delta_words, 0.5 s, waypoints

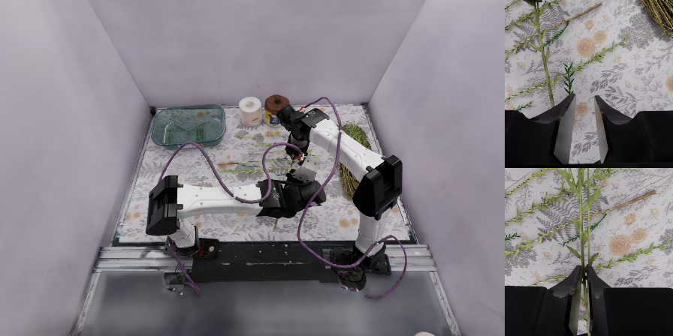R 144 702 479, 12 91 40, 93 3 -35, 6. L 137 674 321, 39 57 72, 89 -1 -47, 22. Camera 850, -2 86 52, 100 3 0

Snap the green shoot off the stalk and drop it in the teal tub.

R right 7 down 2 near 9 tipnear 3 tipright 2 close 6 L left 6 down 6 away 7 tipaway 1 ccw 2 tipleft 1 open 1
